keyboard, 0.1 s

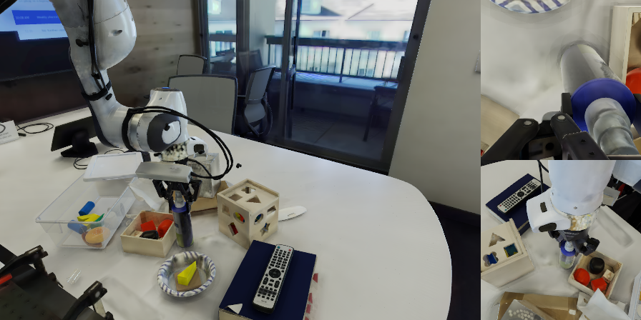R -178 507 734, 0 100 0, -98 0 21, 49. Camera 642, 0 44 90, 100 1 0

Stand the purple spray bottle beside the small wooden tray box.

> x40
